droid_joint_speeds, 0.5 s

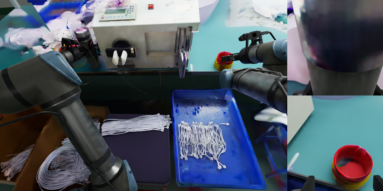R joints -90 -107 -111 -6 102 -11, 692 -354 124, 72 19 -67, 26 -97 0, 87. L joints -54 -129 -94 8 40 28, 807 440 126, 88 -33 -34, -35 -94 0, 78. Camera 1 0 700, 60 11 -79, 7 -99 -9

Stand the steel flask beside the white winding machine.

[0.00, 0.00, 0.00, 0.00, 0.00, 0.00, 0.00, 0.00, -0.01, 0.00, 0.02, -0.01, -0.02, 0.00]
